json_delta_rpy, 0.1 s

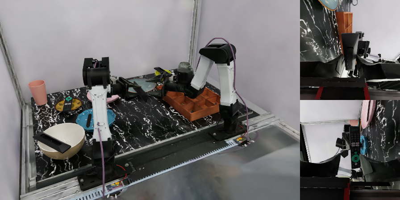R 343 -47 147, 67 74 -4, -3 -2 -100, 66. L 378 10 125, 20 -96 -21, 1 -21 98, 44. Camera -633 421 705, 78 -37 -51, -44 -90 0

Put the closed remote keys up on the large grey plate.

{"right": {"position": {"x": -0.4, "y": 2.0, "z": -0.1}, "rotation": {"roll": 0.0, "pitch": 0.0, "yaw": -0.4}}, "left": {"position": {"x": 0.6, "y": 0.4, "z": 0.8}, "rotation": {"roll": -1.1, "pitch": 0.3, "yaw": 0.3}, "grip": 0.33}}
